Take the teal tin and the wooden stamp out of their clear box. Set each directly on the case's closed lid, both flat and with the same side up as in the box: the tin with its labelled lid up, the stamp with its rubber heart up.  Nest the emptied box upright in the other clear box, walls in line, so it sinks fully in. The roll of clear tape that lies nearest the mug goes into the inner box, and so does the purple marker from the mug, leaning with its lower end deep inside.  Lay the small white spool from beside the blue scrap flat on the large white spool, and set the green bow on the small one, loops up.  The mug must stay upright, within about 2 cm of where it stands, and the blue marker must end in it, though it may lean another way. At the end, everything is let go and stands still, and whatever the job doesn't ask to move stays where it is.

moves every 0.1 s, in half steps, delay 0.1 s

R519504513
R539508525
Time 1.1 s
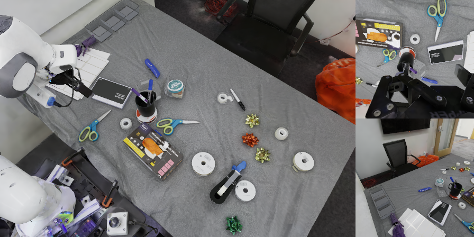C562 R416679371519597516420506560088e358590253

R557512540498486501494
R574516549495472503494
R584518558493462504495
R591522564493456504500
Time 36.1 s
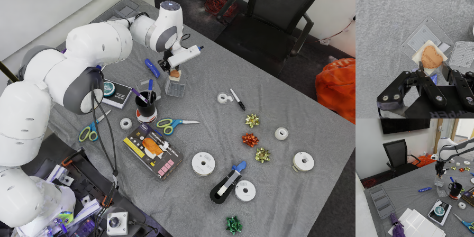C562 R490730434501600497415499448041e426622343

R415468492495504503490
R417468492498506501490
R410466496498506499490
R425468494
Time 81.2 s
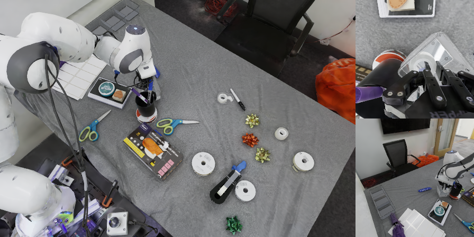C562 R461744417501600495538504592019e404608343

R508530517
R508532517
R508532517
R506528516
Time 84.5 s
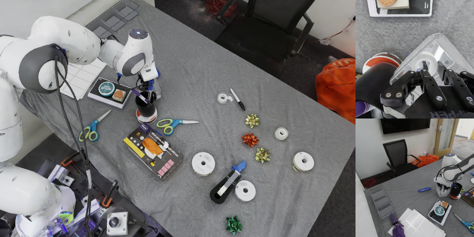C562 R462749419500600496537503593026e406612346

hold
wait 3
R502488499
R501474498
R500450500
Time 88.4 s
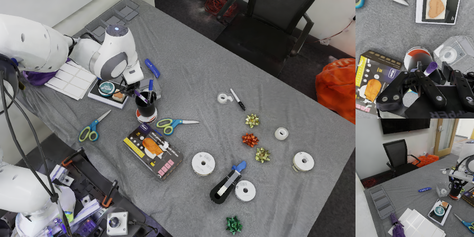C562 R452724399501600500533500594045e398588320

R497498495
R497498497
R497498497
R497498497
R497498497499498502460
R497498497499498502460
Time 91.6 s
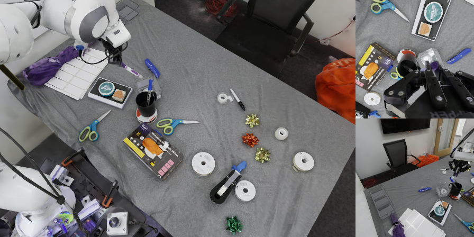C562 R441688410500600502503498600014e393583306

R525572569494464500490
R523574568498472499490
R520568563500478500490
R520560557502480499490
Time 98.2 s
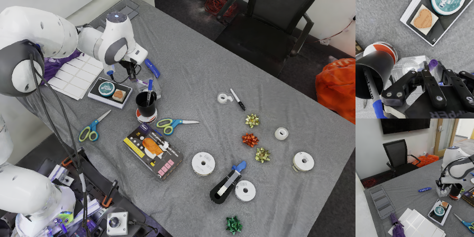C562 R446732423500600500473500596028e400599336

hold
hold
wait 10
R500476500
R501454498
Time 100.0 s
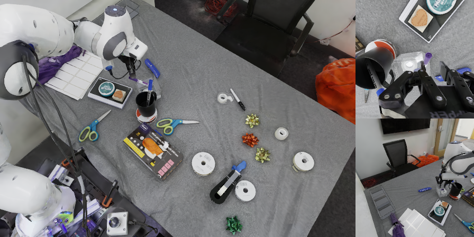C562 R447723424500600503474497597036e400596332

R558446422492508500540
R546468430492506500540
R544472429492506500532
R545472427492508498522
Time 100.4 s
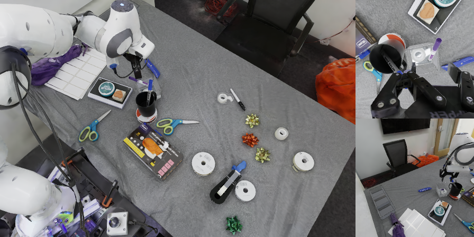C562 R455714417499600503478497598071e400592326

R550468420492510498513
R540472430492508498500
R543472427494508500500
R545472425494506500500
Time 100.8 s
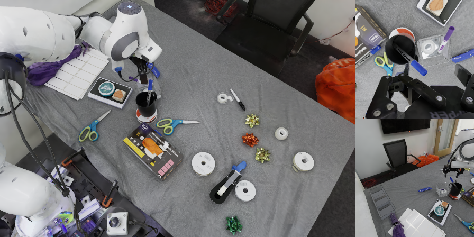C562 R462710410500600503484497599088e401590321

R553470419494508500500
R542476430492506500500
R545480427492506500500
R547484426492506500500
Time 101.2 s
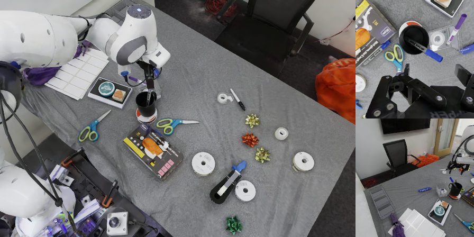C562 R471706401499600503488497599088e402588317

R555486418494506498500
R544490429494504498500
R546492428494504500500
R549494426494504500500
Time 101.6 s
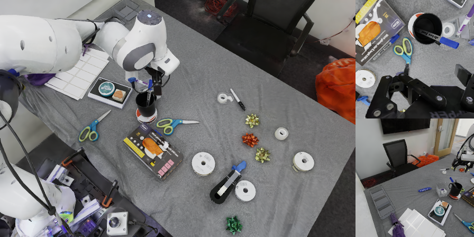C562 R479704393500600503492497600088e403587314

R555496420494504500500
R543498433494504500500
R543500431494506500500
R545502431494508500500
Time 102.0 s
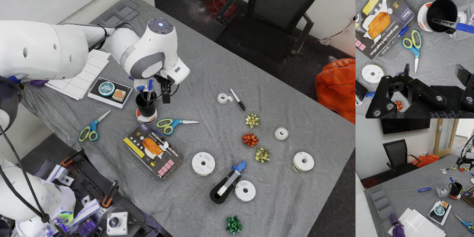C562 R488704384500600503495497600088e405587312

R554502423493510502500
R544504435493508502500
R546506436493510502500
R550510437495512503500
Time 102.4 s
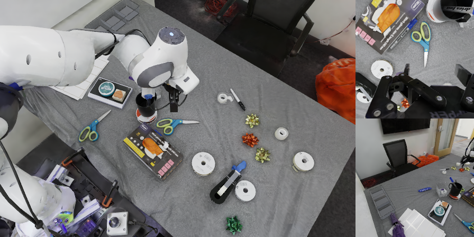C562 R495704374501600502500498600088e407587310

R558514433495512503500
R550514445495510503500
R554518444495510503500
R560520446495510503500
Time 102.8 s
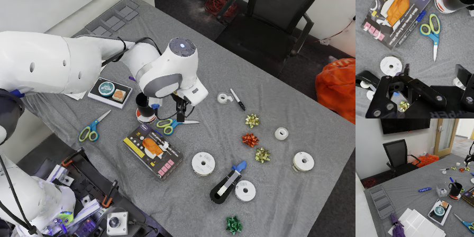C562 R502704365501600502506498600088e409587309

R571522443495512503500
R562520455496508501500
R565522451496508501500
R567524450496510501500
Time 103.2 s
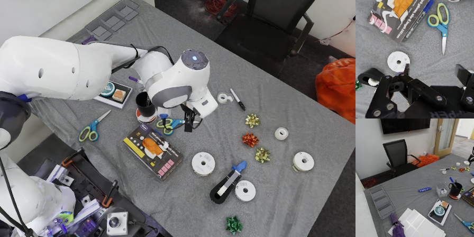C562 R510706356501600502512498599088e412588309

R575524444496512501500
R564522453496508501500
R567524452495508503500
R569526450495508503500
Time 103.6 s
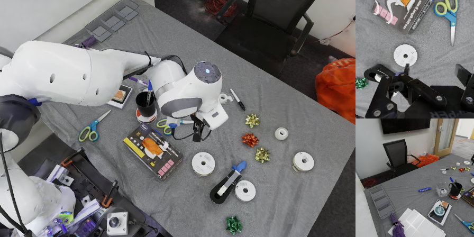C562 R518708348501600502517498599088e416591310

R576528442495510503500
R562526453495508503500
R563528451495508503500
R565528449495508505500
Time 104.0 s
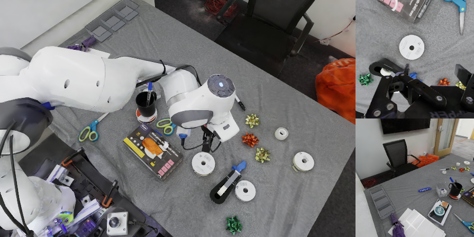C562 R527710340501600502522498598088e422594311

R571530443495510505500
R561526452495508505500
R561530450495510505500
R564532449495510505500
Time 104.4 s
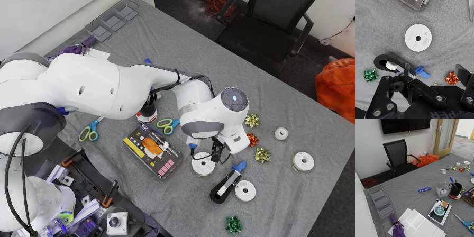C562 R535713332502600502527498596088e427597311

R569534442497512505500
R559530452497508505500
R561534450497510505500
R563536451497512505500
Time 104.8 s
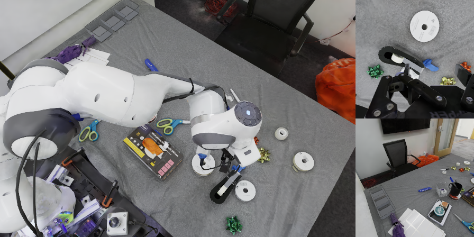C562 R543716323502600502532498595088e433602311

R570540446497514505500
R559536458497510505500
R560540456497508505500
R561546456497508505500
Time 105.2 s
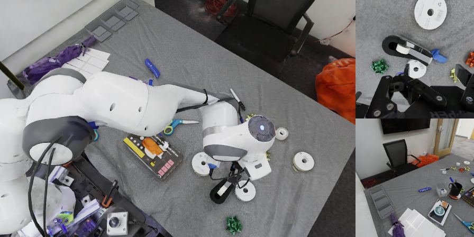C562 R551720315502600501539498592088e440608310

R567550452497508505500
R554544461497506505500
R554554461498502506500
R554564463
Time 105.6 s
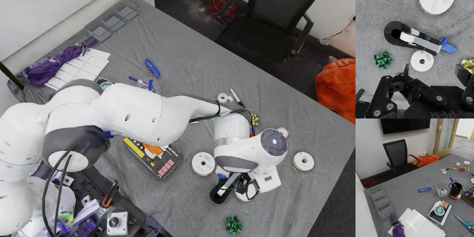C562 R559724307502600500543499590088e446615308

R558572460
R548562469
R534574482
R521580497
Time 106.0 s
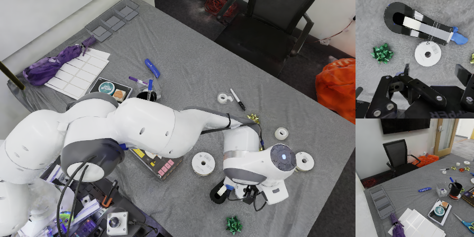C562 R566732300502600500544499590088e452623306

R513582506
R511576507
R514564504
R514554502
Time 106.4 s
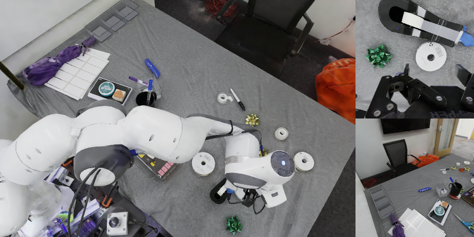C562 R566741300499600500543500590088e456629305

R514546502
R514542504
R512538503
R512538503
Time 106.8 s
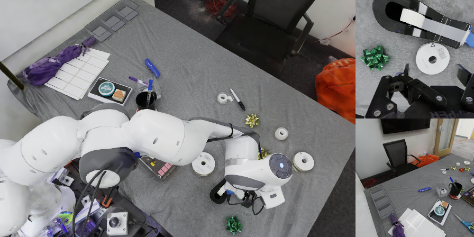C562 R567746300499600500543500590088e457633305

R510538503
R510538503
R510534503
R509528505
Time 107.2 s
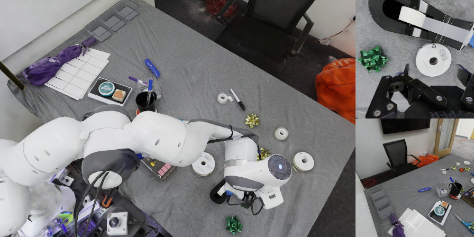C562 R567748299499600500543500590088e458634305

R509522505
R509520505
R507518504
R507518504
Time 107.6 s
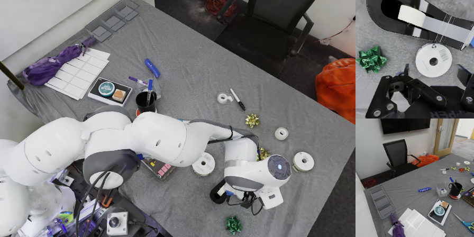C562 R567749300499600500543500590088e458635305

R506518502
R506514500
R504508499
hold
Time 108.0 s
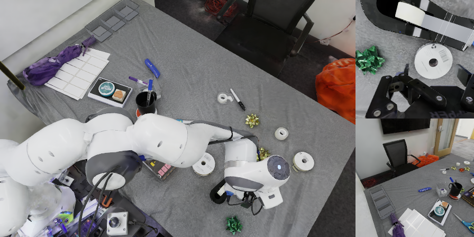C562 R568752300499600500543500590088e459637305

hold
R500494500
R498496501
R496498501
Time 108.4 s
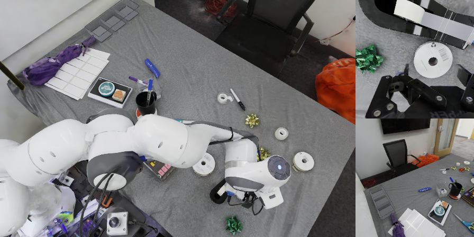C562 R569752300500600500542500591088e459638304

R494498500
R494498498
R494498498
R494498498
R494498498
R496508507
R496520514
R497520512
R498524508
R502524501
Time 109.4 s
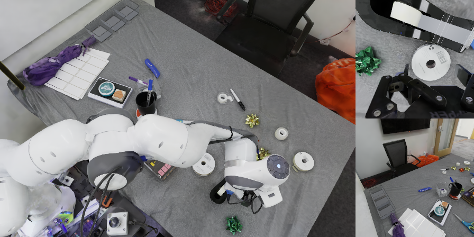C562 R568753302499600501542500591088e459638305

R504524499
R506522500
R508522500
R510522501
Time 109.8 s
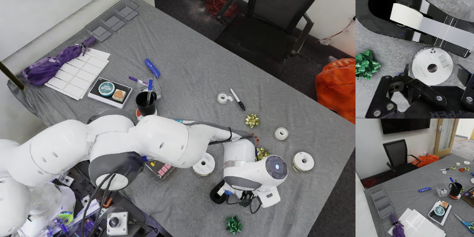C562 R567756302498600501542500591088e460639305

R510522501
R513522499
R513522499
R515522500
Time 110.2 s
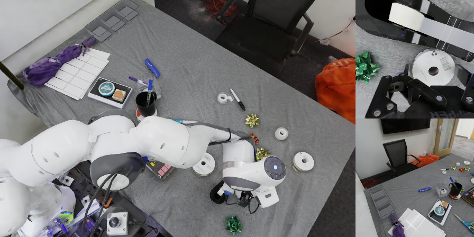C562 R566758302498600500542501591088e460640305

R515518500
R515516500
R515516500
R515516500
R513516499
R513516499
R511516499
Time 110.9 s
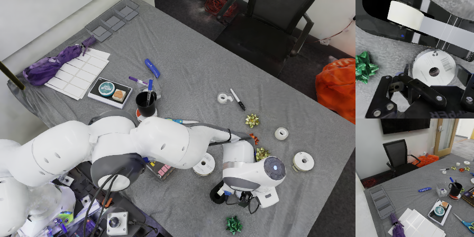C562 R567758302498600500542500591088e460641305

R509516498
R507516498
R505514497
R502510499
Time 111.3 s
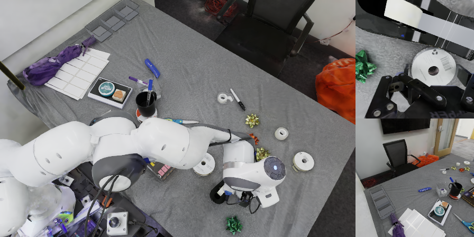C562 R568760302499600500542500591088e460642305

hold
R503488505
R501484504
R498486501
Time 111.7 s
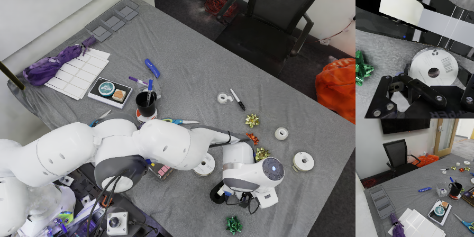C562 R569762302500600500543500590088e461645305

R494490500
R492492500
R490494499
R490494499
R490494499
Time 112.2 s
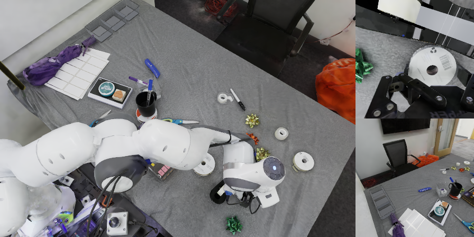C562 R570761302501600500543500590088e461644305

R490496499
R490498499
R490500499
R492500498
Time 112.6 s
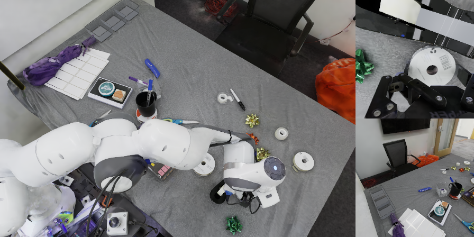C562 R569760302500600500543500590088e461644304

R496500501
hold
hold
hold
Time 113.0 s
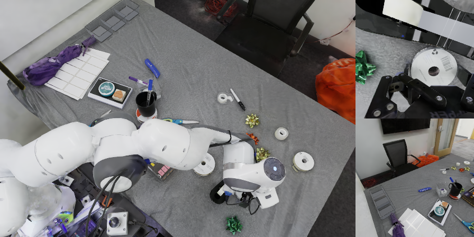C562 R568760301499600500543500590088e461643304

hold
hold
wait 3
R501502498498500499460
R501502498498500499460
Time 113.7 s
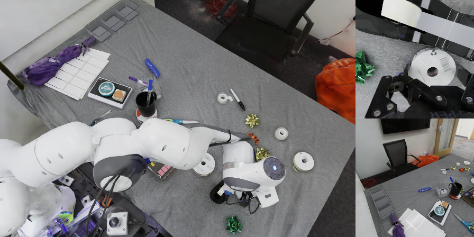C562 R568760302499600500543500590087e461643305

R501502498498500499460
R499498498498500499460
R501496498498500499460
R501496496499500498460
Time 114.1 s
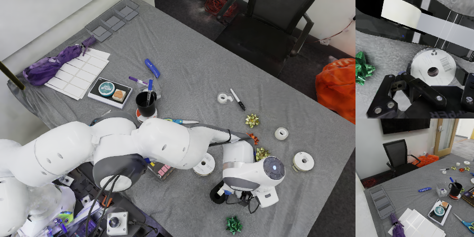C562 R568760302499600500543500590082e460643305

R501496496
R501498496
R503498497
R505500497
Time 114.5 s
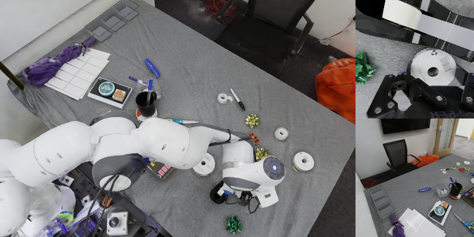C562 R568760302499600500543500590082e460642305

R505476497
R505454497
R503418497
R501390498
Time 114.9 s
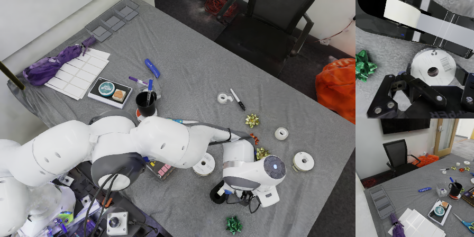C562 R569757302500600500543500590082e460640305

R484370504
R471362509
R447388521498494506490
R427418532498490508490
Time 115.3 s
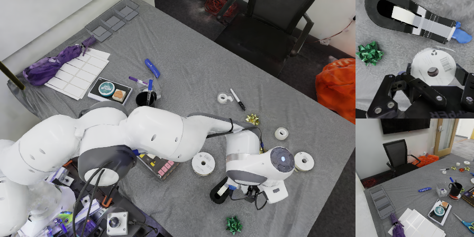C562 R569738303503600501543498590082e456630306

R415446537496488507490
R408470541495486505490
R408484543495484503490
R412490543496484499490
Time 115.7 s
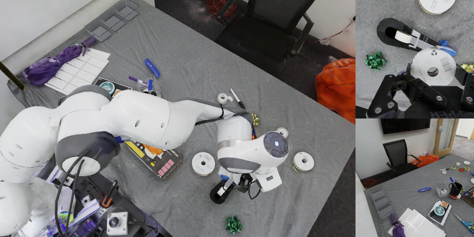C562 R559730311499600501538499593082e448618308

R414494541496482499490
R419494540497482497490
R423494541497482497490
R425500542497484495490
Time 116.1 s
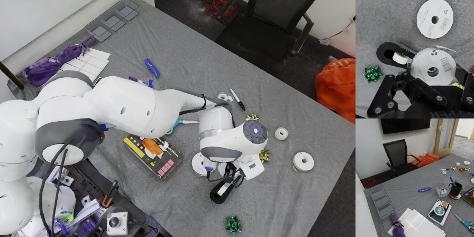C562 R545730319498600501530500595082e441609311

R428508545497484495490
R432512544499484496490
R452530531499488496490
R474540518499492496490
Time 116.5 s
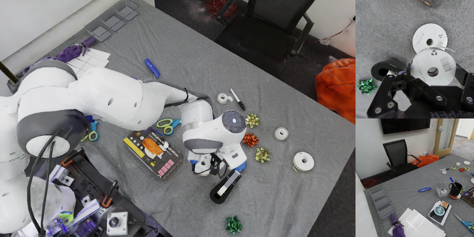C562 R532733327497600500523500597082e435604313

R495544505497496495490
R506542502498496493490
R516536502498498493490
R524536502500498494490
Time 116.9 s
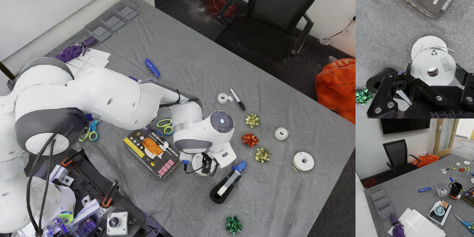C562 R526739328497600500520500598082e434603314

R528532503
R532530503
R532530503
R534528503
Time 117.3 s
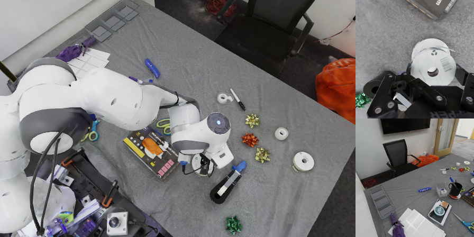C562 R525742328498600499519501598082e435605314

R534528503
R534526503
R536520504
R536514506
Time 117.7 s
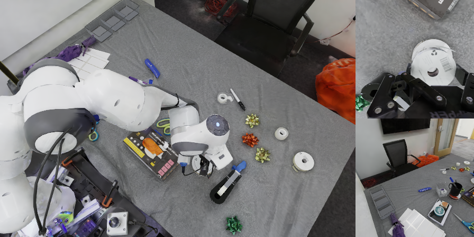C562 R525745328498600499519501598082e436606315

R536510506
R536510506
R536508506
R534508505
